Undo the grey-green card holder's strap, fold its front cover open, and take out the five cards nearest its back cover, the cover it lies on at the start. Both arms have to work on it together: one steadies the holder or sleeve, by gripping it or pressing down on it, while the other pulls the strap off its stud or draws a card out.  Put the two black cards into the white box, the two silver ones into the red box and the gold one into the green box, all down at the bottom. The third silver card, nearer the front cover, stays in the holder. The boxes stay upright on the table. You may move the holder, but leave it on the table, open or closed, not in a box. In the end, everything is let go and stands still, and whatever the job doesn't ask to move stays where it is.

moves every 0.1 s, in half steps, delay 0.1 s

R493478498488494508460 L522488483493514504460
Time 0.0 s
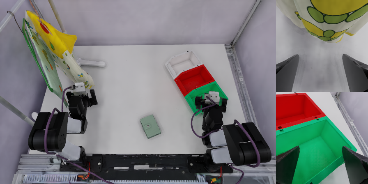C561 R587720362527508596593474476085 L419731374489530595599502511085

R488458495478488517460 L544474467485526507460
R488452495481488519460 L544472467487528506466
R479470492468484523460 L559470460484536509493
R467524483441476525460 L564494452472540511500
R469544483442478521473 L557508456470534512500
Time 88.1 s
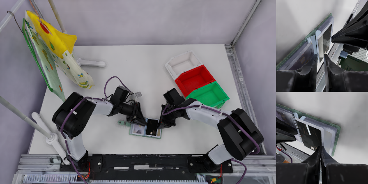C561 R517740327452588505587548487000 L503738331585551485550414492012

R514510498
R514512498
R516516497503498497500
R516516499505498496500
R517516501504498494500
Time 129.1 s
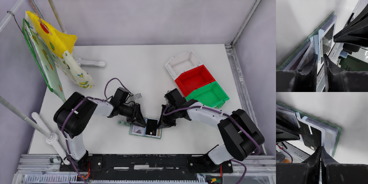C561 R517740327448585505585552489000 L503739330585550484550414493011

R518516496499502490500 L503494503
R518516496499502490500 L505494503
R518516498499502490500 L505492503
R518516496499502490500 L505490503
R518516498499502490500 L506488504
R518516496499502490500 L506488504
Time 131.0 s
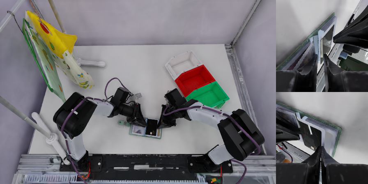C561 R517740327448585506585552489000 L503739330584551485551414494011

R518516498499502490500 L503492501
R518516496499502490500 L503494501
R518516496499502490500 L502496499
R518516496499502490500 L504496499
R518516496499502490500 L502496499
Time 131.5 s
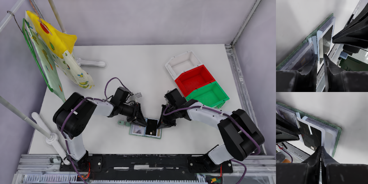C561 R517740327448585506585552489000 L503739331585551486551414493011

R518516496499502490500 L501496497
R518516496499502490500
R518516498499502490500
R518516496499502490500
R518516496499502490500
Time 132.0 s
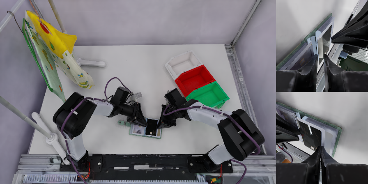C561 R517740327448585506585552489000 L504738331585550485550414493011

R518516496499502490500
R518516496499502490500
R518516498499502490500 L500502500
R518516496499502490500 L500506500
R518516496499502490500 L500506500
R518516496499502490500 L500506500
R518516498499502490500 L499506498
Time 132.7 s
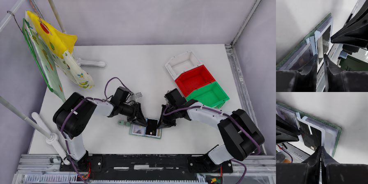C561 R517740327448585506585552489000 L504738331585550485549413492011

R518516498499502490500 L497506499
R518516496499502490500 L501506497
R518516496499502490500 L503506497
R518516496499502490500 L505506496
R518516498499502490500 L507506496
R518516498499502490500 L505508496
R518516496499502490500 L504508499
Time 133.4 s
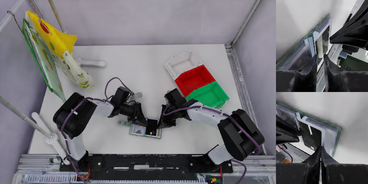C561 R517740327448585506585552489000 L504738331586549485549413492011

R518516496499502490500 L502508499
R518516496499502490500 L502510499
R518516496499502490500 L502510499
R518516496499502490500 L500510500
R518516496499502490500 L500510500
R518516498499502490500 L499508503
R518516498499502490500 L498508501
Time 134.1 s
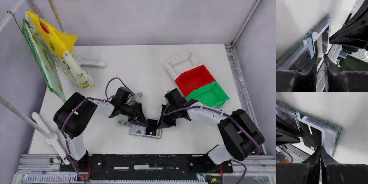C561 R517740327448585506585552489000 L505738330586549485549413492011

R518516496499502490500 L498508501
R518516496499502490500 L497508499
R518516496499502490500 L497506499
R518516496499502490500 L497506499
R518516496499502490500 L497506499
R518516498499502490500 L497506499
R518516498499502490500 L497506499
R518516496499502490500 L497506499
R518516496499502490500 L494506500
R518516496499502490500 L492506501
R518516496499502490500 L490506501
R518516496499502490500 L487506500
R518516498499502490500 L489510497
R518516496499502490500 L489514497
R518516496499502490500 L489514497
R518516496499502490500 L489514497
R518516498499502490500 L489514497
R518516498499502490500 L489514497
R518516496499502490500 L489514497
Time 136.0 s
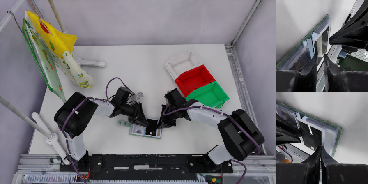C561 R517740327448585506585552489000 L505738330586548485548412492011

R518516496499502490500 L489512497
R518516496499502490500 L491512497
R518516496499502490500 L491512497497498505500
R518516496499502490500 L491512497497498505500
R518516496499502490500 L491512497497498505500
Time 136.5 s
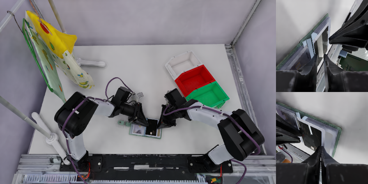C561 R517740327448585506585552489000 L505738330586548484547412491011

R518516498499502490500 L492512496498498507500
R518516496499502490500 L492512496498498507500
R518516496499502490500 L492512496498498507500
R518516496499502490500 L492512496498498507500
R518516496499502490500 L492512496498498507500
R518516498499502490500 L492512496498498507500
R518516496499502490500 L492512496498498507500
R518516496499502490500 L492512496498498507500
R518516496499502490500 L493508498499498509500
R518516498499502490500 L493504498498498513500
R518516498499502490500 L494498500499498515500
R518516496499502490500 L494494502501498516500
R518516496499502490500 L496494501500496515500
R518516496499502490500 L499494503502498512500
R518516496499502490500 L508486504502500506500
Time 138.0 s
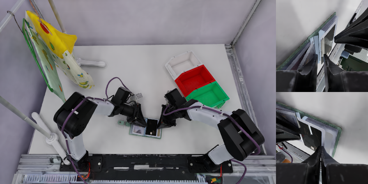C561 R517740327448585506585552489000 L503740330583553484552415492011

R518516498499502490500 L508488504505500509500
R518516498499502490500 L510492505506500511500
R518516496499502490500 L509498503506498513500
R518516496499502490500 L509498503506498511500
R518516496499502490500 L508496506505498509500
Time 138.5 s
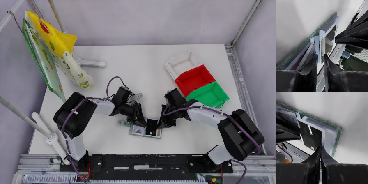C561 R517740327448585506585552489000 L503740330582555484555417492011

R518516496499502490500 L506496506505498509500
R518516496499502490500 L506496506504498507500
R518516496499502490500 L506496506504498507500
R518516496499502490500 L506496506504498507500
R518516496499502490500 L508496504504498507500
R518516496499502490500 L508496504504498507500
R518516498499502490500 L508496504504498507500
R518516496499502490500 L506496506504498507500
R518516496499502490500 L506496506504498507500
R518516496499502490500 L508496504504498507500
R518516496499502490500 L508496504504498507500
R518516496499502490500 L508496504504498507500
R518516496499502490500 L506496506504498507500
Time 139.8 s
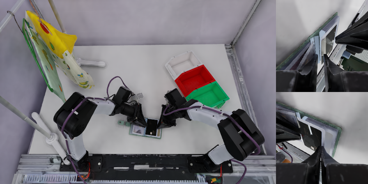C561 R517740327448585506585552489000 L503740330581556483555417492011

R518516496499502490500 L506496506504498507495
R518516498499502490500 L508496506504498507495
R518516498499502490500 L508494504504498505495
R518516496499502490500 L508494506503498503495
R518516496499502490500 L506494506
R518516496499502490500 L504498507
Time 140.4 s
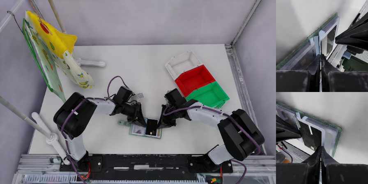C561 R517740327448585506585552489000 L503740330580557483557418491000

R518516496499502490500 L504498507
R518516496499502490500 L504498507
R518516496499502490500 L504498507503496503509
R518516496499502490500 L504498507
R518516498499502490500 L504498507
R518516498499502490500 L504498507
R518516496499502490500 L504498507
R518516496499502490500 L504498507
R518516496499502490500 L504498507
R518516498499502490500 L504498507
R518516496499502490500 L504498507
R518516496499502490500 L504498507
R518516496499502490500 L504498507
R518516498499502490500 L504498507
R518516496499502490500 L504498507
R518516496499502490500 L504498507503496503514
R518516496499502490500 L504498507503496503509
R518516498499502490500 L506496506504498501506
R518516496499502490500 L504494507
R518516496499502490500 L506492504
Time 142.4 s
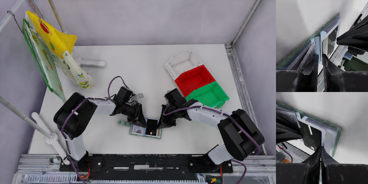C561 R517740327448585506585552489000 L503740330579559484558419491008

R518516496499502490500 L506492504
R518516498499502490500 L506492504
R518516496499502490500 L504492507
R518516496499502490500 L504492507
R518516496499502490500 L506494506
R518516496499502490500 L509496503
R518516496499502490500 L509496503
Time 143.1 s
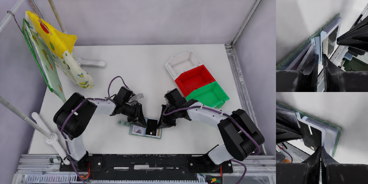C561 R517740327448585506585552489000 L503740330579559485559420491008

R518516496499502490500 L508496506
R518516496499502490500 L508496506
R518516496499502490500 L508496506
R518516496499502490500 L506496506
R518516496499502490500 L506496506
R518516498499502490500 L506496504
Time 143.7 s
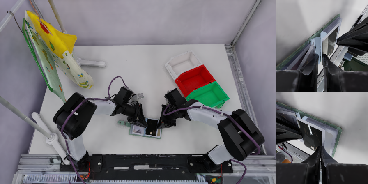C561 R517740327448585506585552489000 L504741330579560485559420491009

R518516496499502490500 L506496504
R518516496499502490500 L506496504
R518516496499502490500 L503496503
R518516496499502490500 L503496501
R518516496499502490500 L503496501
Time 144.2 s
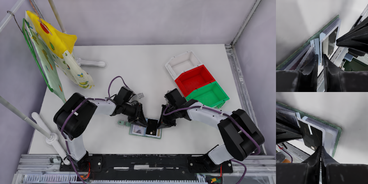C561 R517740327448585506585552489000 L504740331579560486559420491009

R518516496499502490500 L502496499
R518516496499502490500 L502496499
R518516496499502490500 L501496497
R518516496499502490500
R518516496499502490500
R518516496499502490500
R518516496499502490500
R518516496499502490500
R518516496499502490500
R518516496499502490500
R518516496499502490500 L501500496
R518516496499502490500 L499502496
R518516496499502490500 L499504496
R518516496499502490500 L499504498
R518516496499502490500 L497504497
R518516496499502490500 L493504498
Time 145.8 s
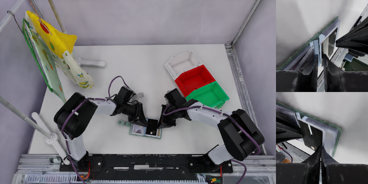C561 R517740327448585506585552489000 L505740331579559486558419490009

R518516496499502490500 L491504497
R518516496499502490500 L489504497
R518516496499502490500 L487504498
R518516496499502490500 L485504499
R518516496499502490500 L485504499
R518516496499502490500 L485504499
R518516496499502490500 L486506496
R518516496499502490500 L486506496
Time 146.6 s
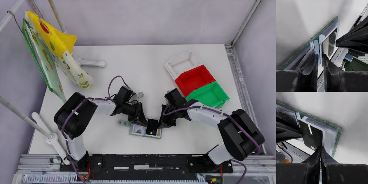C561 R517740327448585506585552489000 L504740331580559486558419489009

R518516496499502490500 L486506496
R518516496499502490500 L486506496
R518516496499502490500 L488506495
R518516496499502490500 L489506493
R518516496499502490500 L491508492
R518516496499502490500 L493508490495500504500
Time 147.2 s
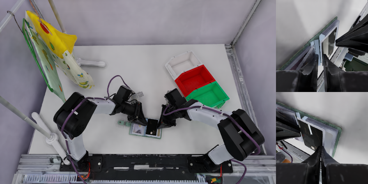C561 R517740327448585506585552489000 L504740332580558486557418489009

R518516496499502490500 L493508490495498504500
R518516498499502490500 L493508492495498504500
R518516496499502490500 L493508492495498504500
R518516496499502490500 L493506492
R518516496499502490500 L495506491
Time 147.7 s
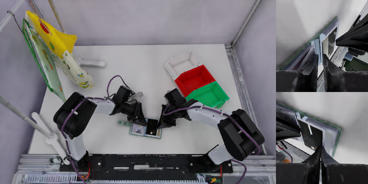C561 R517740327448585506585552489000 L503740332581558486557418489009

R518516496499502490500 L496506493
R518516496499502490500 L496506495
R518516496499502490500 L495506497
R518516496499502490500 L495506497
R518516496499502490500 L497504497
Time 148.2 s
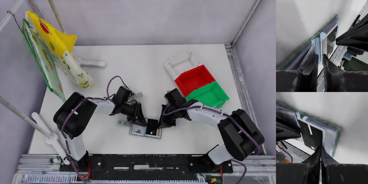C561 R517740327448585506585552489000 L503740331581557485557418491009

R518516496499502490500 L497504499
R518516496499502490500 L497504499
R518516496499502490500 L498504501
R518516496499502490500 L498504501
R518516496499502490500
R518516496499502490500
R518516496499502490500
R518516496499502490500
R518516496499502490500
R518516496499502490500
R518516496499502490500
R518516496499502490500 L503496501504500518500
R518516496499502490500 L504488501506500532500
R518516496499502490500 L509488501509500548500
R518516496499502490500 L511488503509502554500
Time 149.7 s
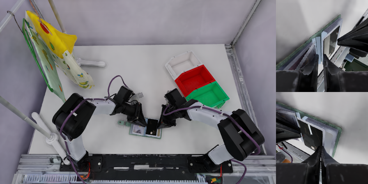C561 R517740327448585506585552489000 L503740331575565487564424490008

R518516496499502490500 L511488503506502538500
R518516496499502490500 L509488503502500520500
R518516496499502490500 L509490503
R518516496499502490500 L512488505
R518516496499502490500 L514488506
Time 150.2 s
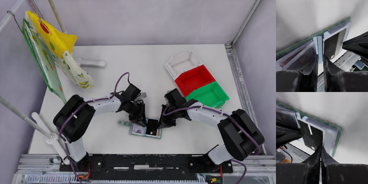C561 R517740327448585506585552489000 L503741331560579489578439487008

R518516496499502490500 L514488506
R518516496499502490500 L514488506
R518516496499502490500 L514488506
R518516496499502490500 L514488506500500494500
R518516496499502490500 L514490504499500492500
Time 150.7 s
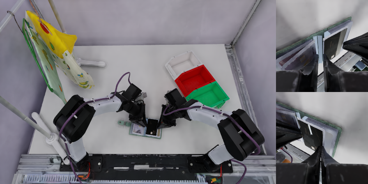C561 R517740327448585506585552489000 L503740330558581489580441487008

R518516496499502490500 L514490504499500492500
R518516496499502490500 L512490505499500492500
R518516496499502490500 L514490504499502492500
R518516496499502490500 L513490502500502494500
R518516496499502490500 L511490503502502493500
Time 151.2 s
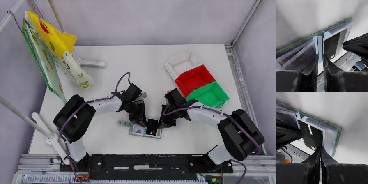C561 R517740327448585506585552489000 L503741330558581488580441488008

R518516496499502490500 L511490503502502493500
R518516496499502490500 L510492505502502493500
R518516496499502490500 L510492505502502493500
R518516496499502490500 L510492505502502493500
R518516496499502490500 L508492504
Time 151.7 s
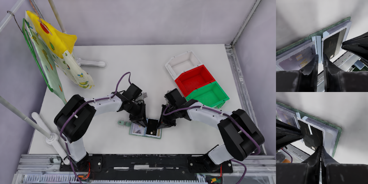C561 R517740327448585506585552489000 L503740330558580488580441488008

R518516496499502490500 L508494504
R518516496499502490500 L503496503
R518516496499502490500
R518516496499502490500
R518516496499502490500
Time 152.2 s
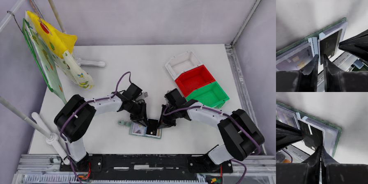C561 R517740327448585506585552489000 L504739331560579488578438487008

R518516496499502490500
R518516496499502490500 L496504501
R518516496499502490500 L496510501
R518516496499502490500 L494514502
R518516496499502490500 L494518502
R518516496499502490500 L494518500
R518516496499502490500 L491514499
R518516496499502490500 L489512497
R518516496499502490500 L485512499
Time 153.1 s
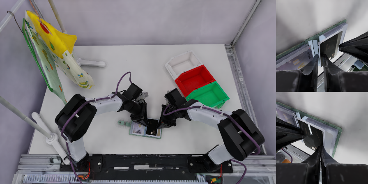C561 R517740327448585506585552489000 L505740331561579488577438486008

R518516496499502490500 L482512497
R518516496499502490500 L480512498
R518516496499502490500 L480512496
R518516496499502490500 L479512494
R518516496499502490500 L477512493
R518516496499502490500 L476512491
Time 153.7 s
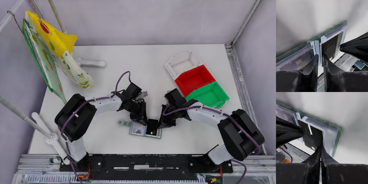C561 R517740327448585506585552489000 L504740332561578489577438486009

R518516496499502490500 L478512490
R518516496499502490500 L479512488
R518516496499502490500 L481512485
R518516496499502490500 L481512485496498506500
R518516496499502490500 L481512485495498504500
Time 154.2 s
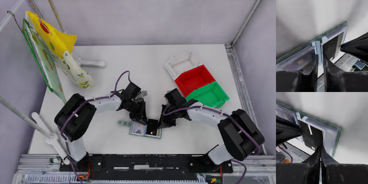C561 R517740327448585506585552489000 L504740333561578489577438485009

R518516496499502490500 L481512485496498506500
R518516496499502490500 L481512487496498506500
R518516496499502490500 L481512487497498509500
R518516496499502490500 L485510492499498509500
R518516496499502490500 L486510496499498509500
